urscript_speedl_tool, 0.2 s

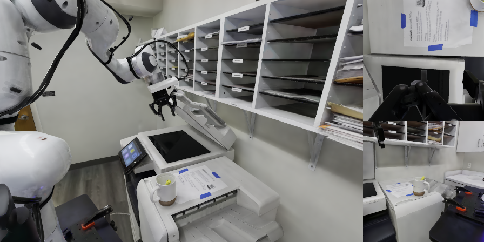R -66 270 860, 33 94 -5, -87 28 -42, 56. Camera 592, 0 32 95, 100 0 0

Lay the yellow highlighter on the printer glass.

speedl(in_tool([0.062, 0.056, 0.073, -0.12, 0.16, -0.01]), a=5)
rq_move(96)
